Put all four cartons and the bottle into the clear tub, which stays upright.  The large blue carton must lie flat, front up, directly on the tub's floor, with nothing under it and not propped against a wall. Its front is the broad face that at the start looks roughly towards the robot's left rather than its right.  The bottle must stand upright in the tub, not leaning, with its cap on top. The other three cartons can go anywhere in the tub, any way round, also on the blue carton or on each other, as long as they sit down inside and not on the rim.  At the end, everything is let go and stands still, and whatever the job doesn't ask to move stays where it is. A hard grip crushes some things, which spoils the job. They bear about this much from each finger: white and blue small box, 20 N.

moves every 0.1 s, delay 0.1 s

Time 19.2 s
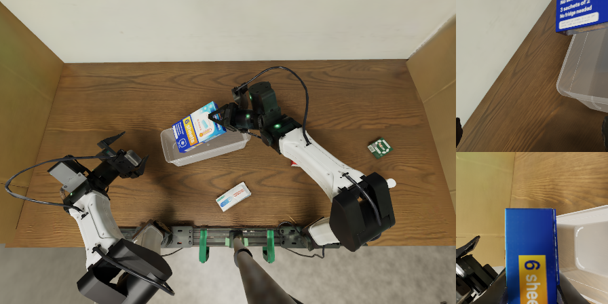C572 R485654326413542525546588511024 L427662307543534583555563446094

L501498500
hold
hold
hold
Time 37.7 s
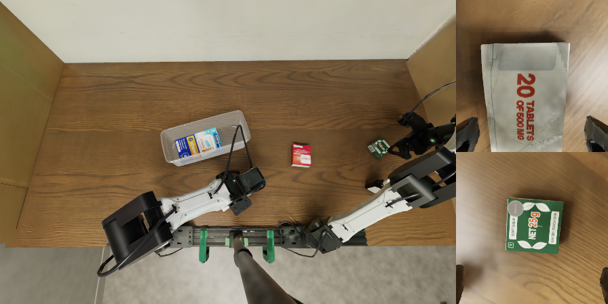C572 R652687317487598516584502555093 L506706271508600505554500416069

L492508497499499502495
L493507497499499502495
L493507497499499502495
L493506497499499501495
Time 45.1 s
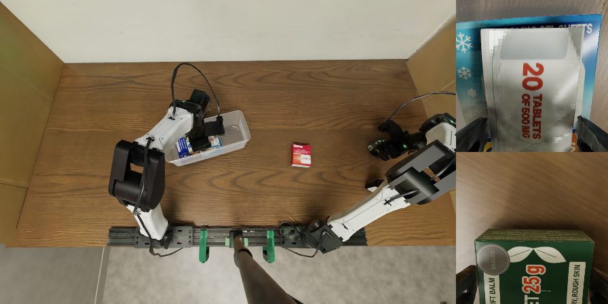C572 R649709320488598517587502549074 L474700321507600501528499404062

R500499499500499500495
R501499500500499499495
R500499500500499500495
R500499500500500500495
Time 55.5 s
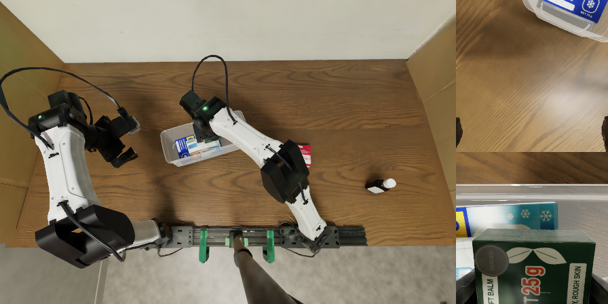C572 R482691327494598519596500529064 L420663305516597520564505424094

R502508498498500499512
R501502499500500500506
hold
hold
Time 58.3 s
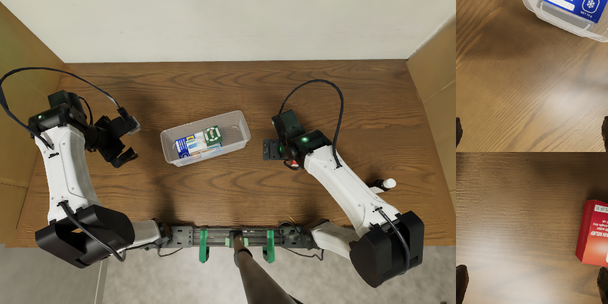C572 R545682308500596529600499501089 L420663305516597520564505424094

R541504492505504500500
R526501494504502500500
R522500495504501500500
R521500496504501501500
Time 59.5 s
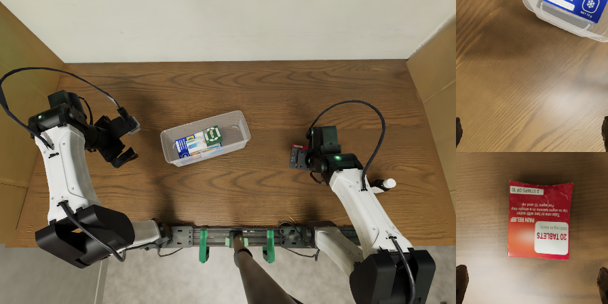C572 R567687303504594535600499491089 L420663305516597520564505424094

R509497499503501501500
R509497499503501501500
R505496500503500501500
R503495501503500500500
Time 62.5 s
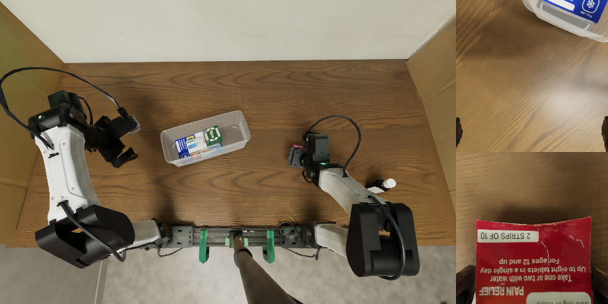C572 R569706313505587548599501486074 L420663305516597520564505424094

R501501500499501499490
R500500500500501499490
R501500500500501499490
R501500500500501499495
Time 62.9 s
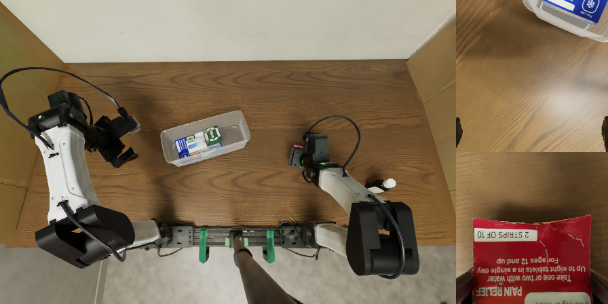C572 R570706313506588548599501486068 L420663305516597520564505424094

R501500500500501499495
R498476500500500499495
R495453500500499499505
R486432507503497499500
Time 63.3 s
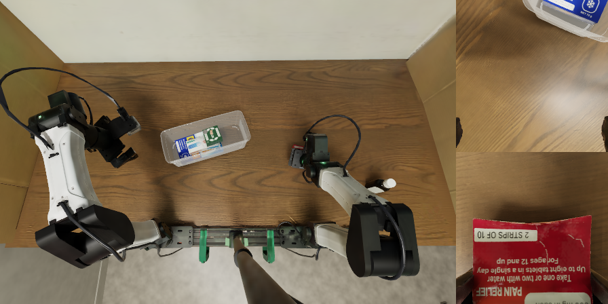C572 R570705310507590543599499485067 L420663305516597520564505424094

R477418521510495500500
R467421523511493500500
R462431517509493500500
R459448513508494500500
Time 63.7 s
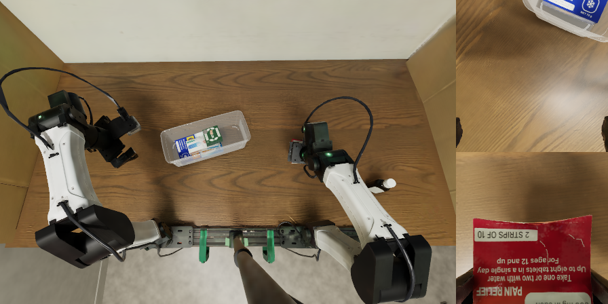C572 R562686311507590543600496491067 L420663305516597520564505424094

R459458512507495501500
R473472509506498501500
R472480509504499501500
R468486507503498500500
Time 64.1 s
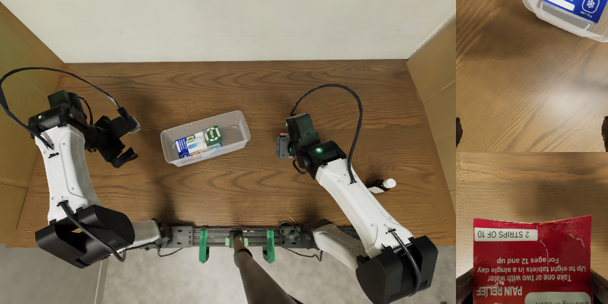C572 R551676313505589546600495498067 L420663305516597520564505424094

R459486508503497501500
R458486508504497501500
R458487508504498501500
R458488508504498501500
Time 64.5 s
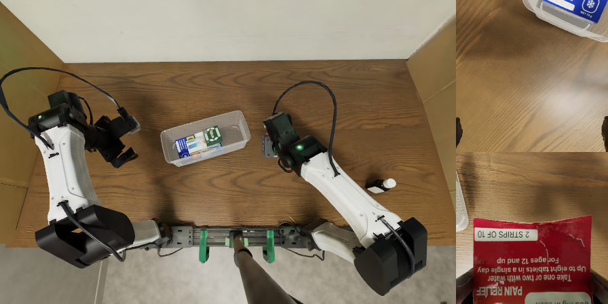C572 R538676314504588546600494504067 L420663305516597520564505424094

R458488508503498501500
R457488507503498501500
R457487507503497501500
R457488507503497501500
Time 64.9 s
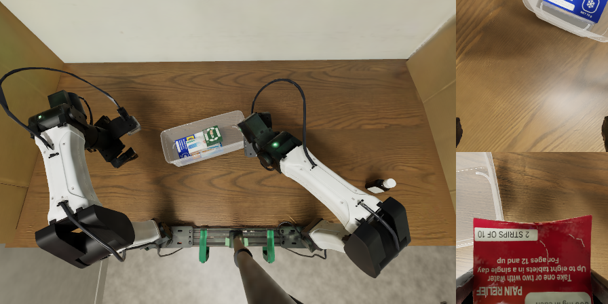C572 R524676315503588547599492509067 L420663305516597520564505424094

R457488508503497501500
R456488507503497501500
R456489506503497501500
R455489506503497501500
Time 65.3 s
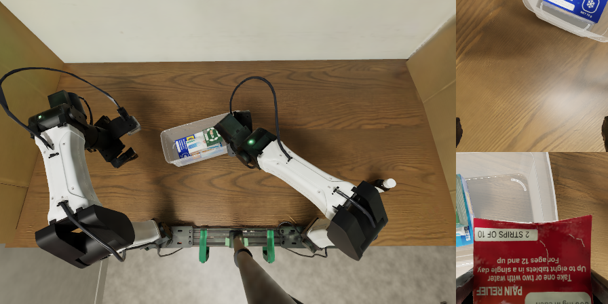C572 R510676316502588547599490514067 L420663305516597520564505424094

R456489506503496501500
R456489506503496501500
R456489506502496501500
R455490506502496501500
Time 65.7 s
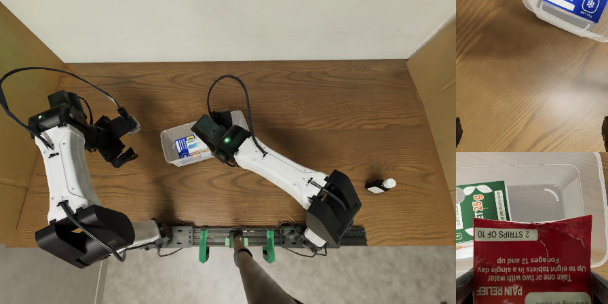C572 R496676317501588548598488519067 L420663305516597520564505424094

R455490506502496501500
R455491505502496501500
R457490505502496502500
R462491504502496502500
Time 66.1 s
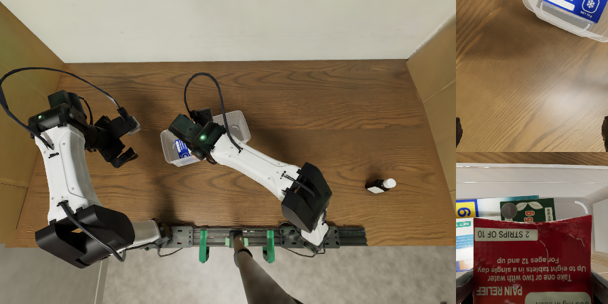C572 R482676318500588548596487524067 L420663305516597520564505424094

R469491503502497502500
R480491502502498501500
R483491502
R483491503502498501500
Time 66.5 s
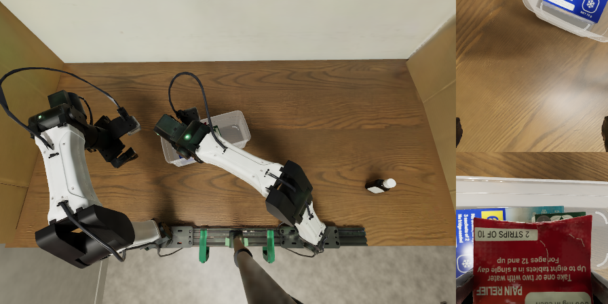C572 R474676319499588548595486526067 L420663305516597520564505424094

R482492503502498502500
R484493501
R486493500
R486492501
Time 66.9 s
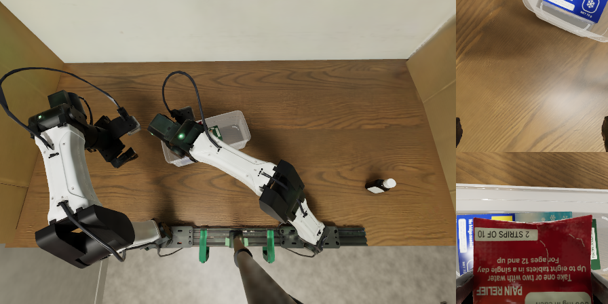C572 R470675319499587549595486527067 L420663305516597520564505424094

R486492501501498501500
R487493501
R490493500
R493494500
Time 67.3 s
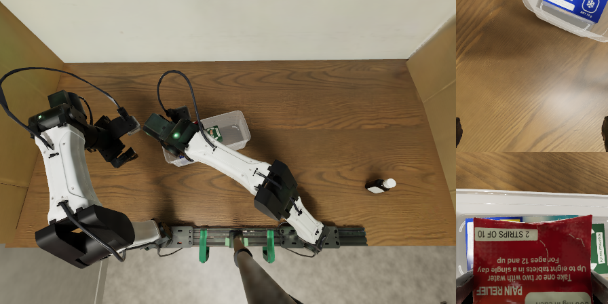C572 R467675320499587548595486528067 L420663305516597520564505424094

R494493500
R495493500
R495493500
R495493500
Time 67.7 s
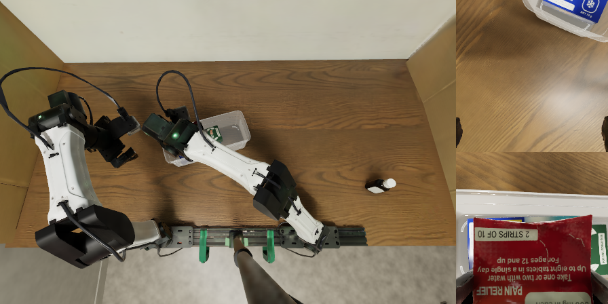C572 R467675320498587549595486528067 L420663305516597520564505424094

R496494500
R497497500
hold
hold
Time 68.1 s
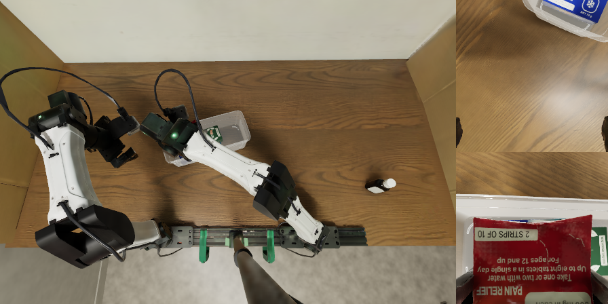C572 R465673320497587549595487528067 L420663305516597520564505424094

hold
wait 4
R492508502
R484515504
R491527501
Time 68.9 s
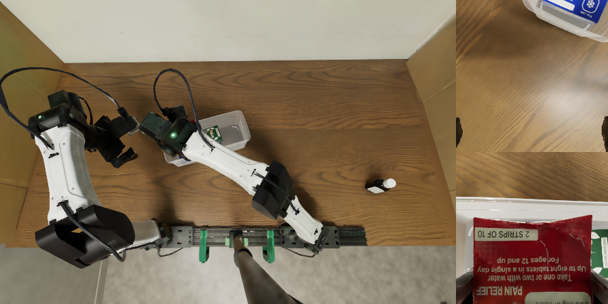C572 R464674320497587550595487529067 L420663305516597520564505424094

R502535496499499498500
R508534496
R509526496
R501513501
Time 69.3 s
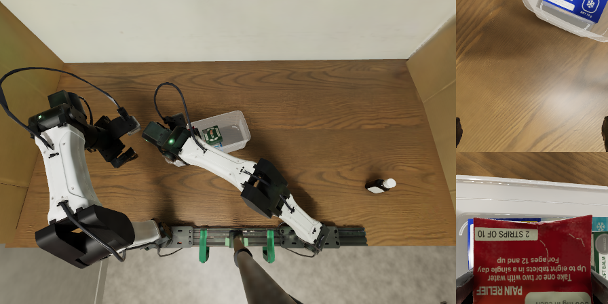C572 R463688320499588548594485530067 L420663305516597520564505424094

R498510503501500503500
R499505503
R503506500
R505505499
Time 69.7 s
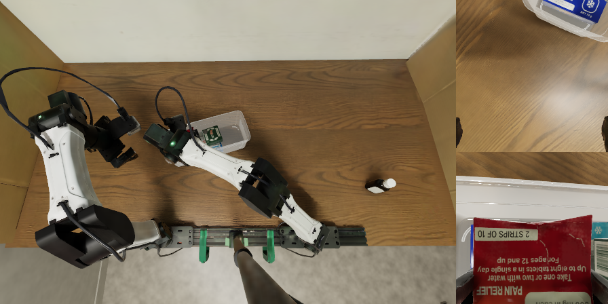C572 R461690321496587550595487530067 L420663305516597520564505424094

R505505499
R505504499
R504504499
R503501500
R502498500
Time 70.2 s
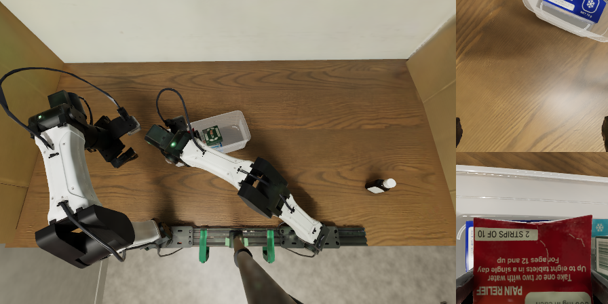C572 R462692320497587549594486530067 L420663305516597520564505424094

R502498500500500500514
R501498499500500500512
R500497499500500501506
R499496500
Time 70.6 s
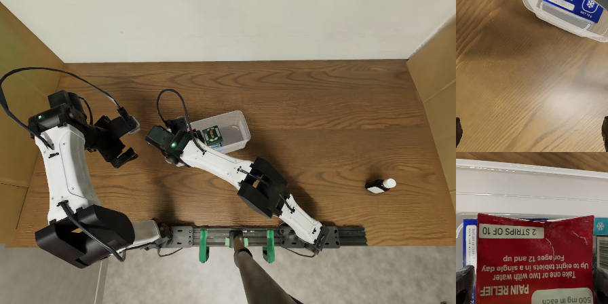C572 R462693320498587549594486530079 L420663305516597520564505424094

R499495500
R498494501
R495471502502500503500
R491447503503500505500
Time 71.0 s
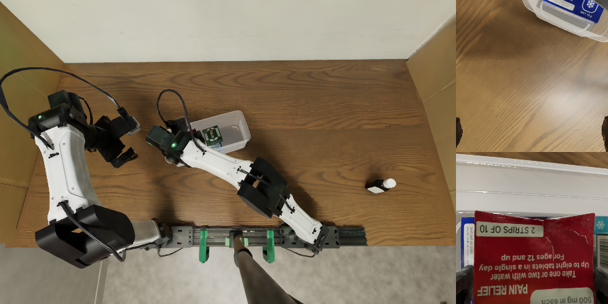C572 R462693320498587549594485530079 L420663305516597520564505424094

R497434503505501508500
R505435503506502510500
R523458496503503506500
R534479490501504502500
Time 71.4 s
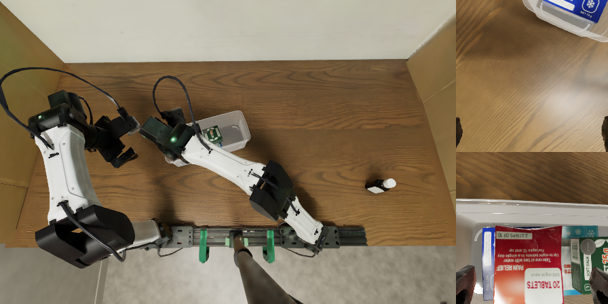C572 R463675320493585552595490530079 L420663305516597520564505424094

R540496490499504500500
R542503492498505500500
R543502493498506501500
R542498492499506502500
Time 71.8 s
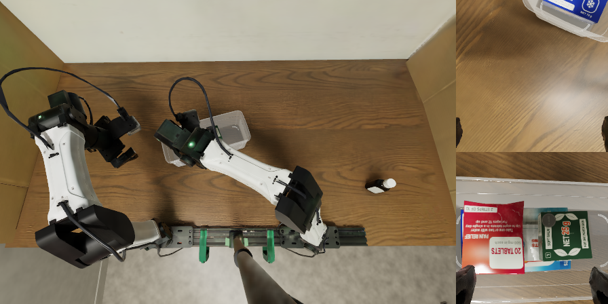C572 R475672315494585552596490527079 L420663305516597520564505424094

R540497491499506502500
R540498491499506502500
R540500491498506502500
R540501491498505502500
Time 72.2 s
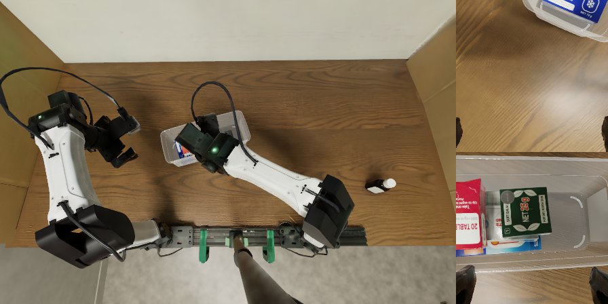C572 R489671312495585552597491523079 L420663305516597520564505424094

R540501491498505502500
R539501490498505501500
R539501490498505501500
R538502490498504501500
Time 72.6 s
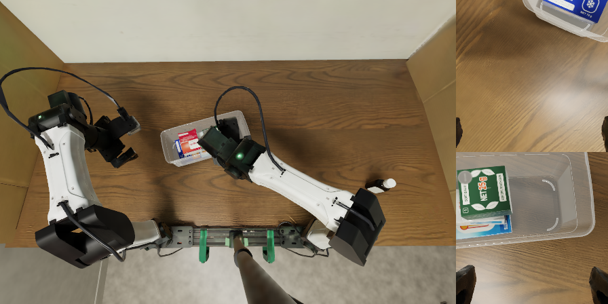C572 R503670308497586551598493518079 L420663305516597520564505424094

R539502491498504501500
R539502491498504501500
R539503490498503500500
R538504489498503500500
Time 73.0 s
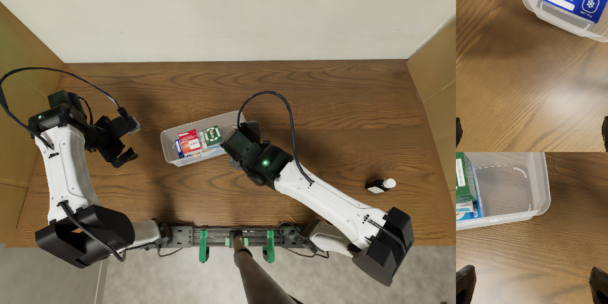C572 R517669305498586551599495513079 L420663305516597520564505424094

R539504489497502500500
R539505488497502499500
R539505487496502499495
R539506486496502498495
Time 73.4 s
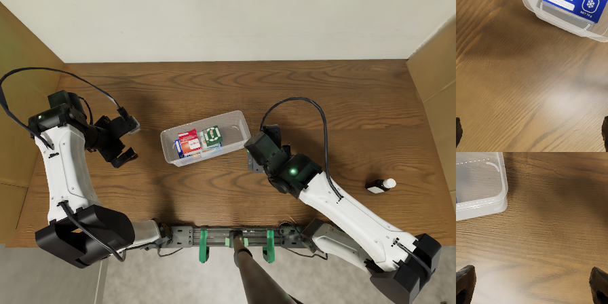C572 R530668301498585552600497508077 L420663305516597520564505424094

R539506487496502498500
R539507486495501499500
R539507486495501499500
R538507485495500499500
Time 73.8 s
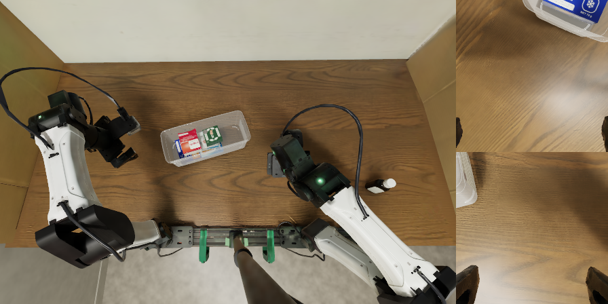C572 R544667298501586552600497503074 L420663305516597520564505424094

R536507486495500499500
R535507486494499499500
R535507485494499499500
R534507485494498500500
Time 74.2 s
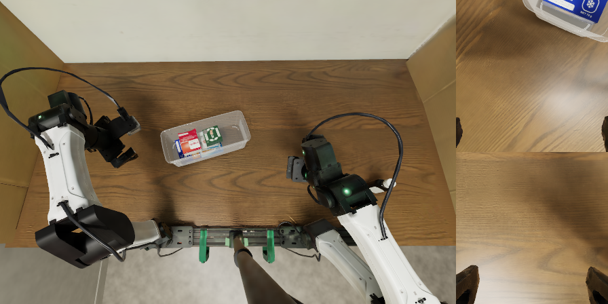C572 R558667294504586551600498497074 L420663305516597520564505424094

R533507485494497500500
R532507486494496501500
R530507486494495501500
R529507487495494502500
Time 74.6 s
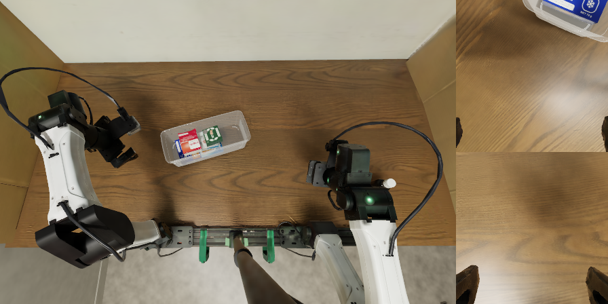C572 R573667290508587549599497490074 L420663305516597520564505424094

R528507487495494503500
R528506488496493503500
R527504490497493503500
R528502492498493503500
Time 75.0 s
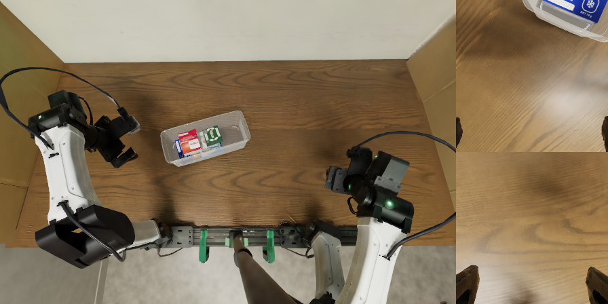C572 R587667284511588547599496485074 L420663305516597520564505424094

R529500494498493504500
R531496496500494503500
R533492497502494502500
R534492497502495502500
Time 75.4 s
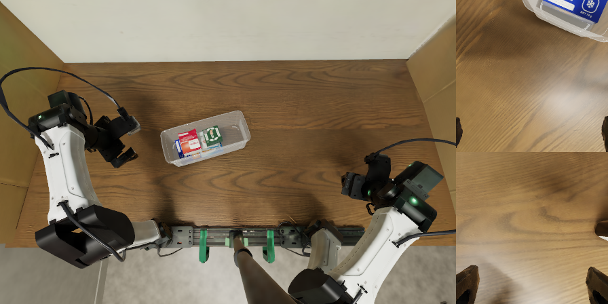C572 R599669280510590543598497483074 L420663305516597520564505424094

R535492497502495502500
R536494496502496502500
R537494495502497502495
R538493495502498502495
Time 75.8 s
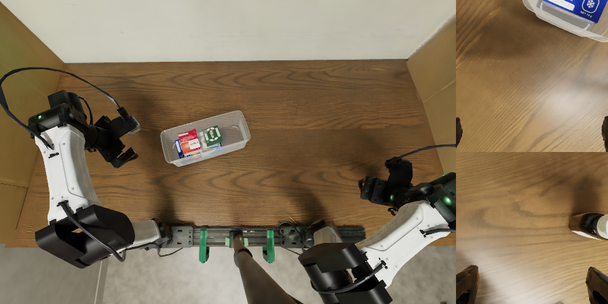C572 R611669276509591541598499481073 L420663305516597520564505424094

R536494496502498502500
R531496497502498502500
R526496499502498502500
R517496501503498502500
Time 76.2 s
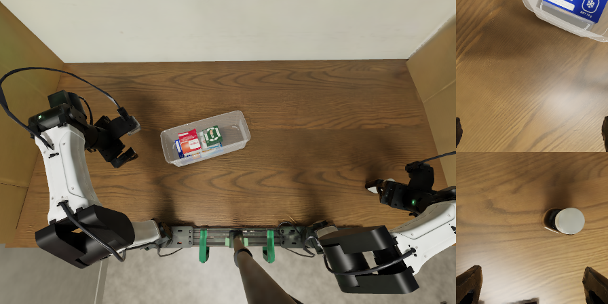C572 R623668273509591540598499480070 L420663305516597520564505424094

R515496502503499503500
R514497502503500503500
R515497501503500503500
R513498501503500503500
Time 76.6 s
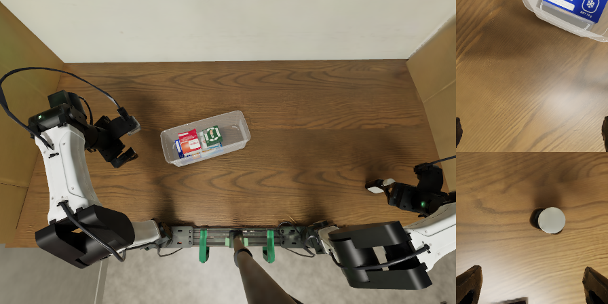C572 R627668272510591540598499480070 L420663305516597520564505424094

R513497502503500503500
R512498502503500503500
R512498502502500503500
R511498502502500503500
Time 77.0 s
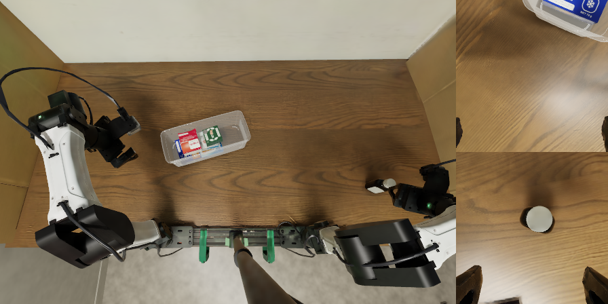C572 R631668271510591540598498480070 L420663305516597520564505424094

R509499503502500503500
R506499503503500503500
R504499503503500503500
R504499503503500503500
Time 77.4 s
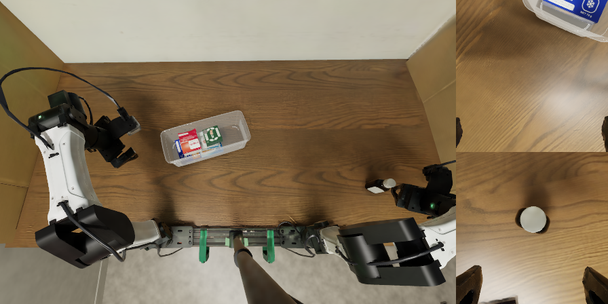C572 R632668271510591540598498479070 L420663305516597520564505424094

R504499503503500503500
R504499503503500503500
R503499503502500503500
R501499503
hold
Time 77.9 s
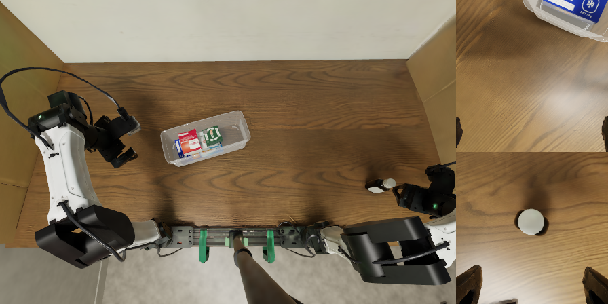C572 R633667272508590542598501479070 L420663305516597520564505424094

hold
hold
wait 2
R501513506
R502525512
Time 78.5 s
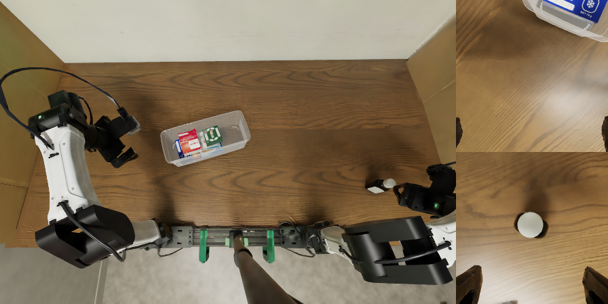C572 R634667272508590543598501479070 L420663305516597520564505424094

R499537516
R493546517498500505500
R492544515497500505500
R493542513497501504500
